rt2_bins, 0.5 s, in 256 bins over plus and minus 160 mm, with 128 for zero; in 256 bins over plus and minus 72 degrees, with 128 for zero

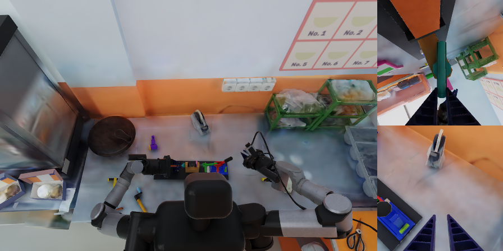R 394 -290 216, 72 38 -58, 57 -80 19, 19. L 364 61 125, 18 -87 -46, 91 -3 42, 13. Camera -100 49 1320, 53 -3 -85, -5 -100 1

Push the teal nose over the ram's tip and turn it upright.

0 128 128 128 128 128 128 209 135 128 130 130 155 129 255
